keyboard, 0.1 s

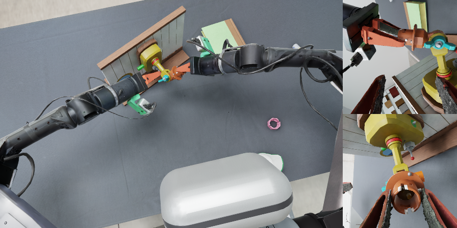R 40 795 360, -75 64 17, 67 70 26, 29. L -57 751 325, 70 43 57, -55 83 5, 51. Camera 1029, 0 96 27, 100 0 0

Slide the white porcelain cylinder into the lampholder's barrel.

R> a1 r1 x19 L> x1
